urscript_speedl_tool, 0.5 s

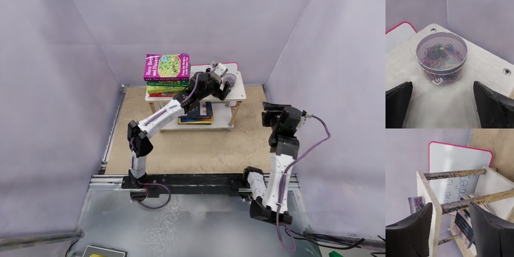R 334 596 440, 24 37 90, 16 90 -41, 48. L 147 581 576, 75 13 65, 66 0 -75, 82. Camera 952, -1 87 49, 100 1 0

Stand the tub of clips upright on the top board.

speedl(in_tool([0.000, 0.000, 0.000, 0.00, 0.00, 0.00]), a=5) # right
rq_move(116) # right
speedl(in_tool([0.015, 0.045, -0.088, 0.00, 0.01, 0.00]), a=5) # left
rq_move(12) # left
